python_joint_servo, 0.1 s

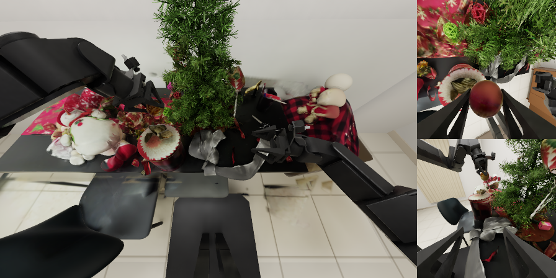R joints -1 45 19 -102 -52 55 10, 411 -138 202, 22 97 -7, 96 -23 -14, 72. L joints 66 -57 -64 123 112 59 -59, 495 195 283, 18 -42 -89, -3 -91 42, 53. Torso joints 49. Base. Camera 220 22 559, 49 0 -87, 0 -100 0
right.servo_j([-0.026, 0.783, 0.338, -1.773, -0.903, 0.956, 0.170])
right.gripper.move(0.072)
left.servo_j([1.145, -0.991, -1.111, 2.149, 1.948, 1.035, -1.022])
left.gripper.move(0.053)
torso.move(0.049)
base.move(0.000, 0.000, 0.000)

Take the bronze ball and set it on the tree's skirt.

right.servo_j([-0.018, 0.763, 0.333, -1.814, -0.881, 0.946, 0.168])
right.gripper.move(0.074)
left.servo_j([1.120, -0.991, -1.072, 2.185, 1.985, 1.048, -0.985])
left.gripper.move(0.048)
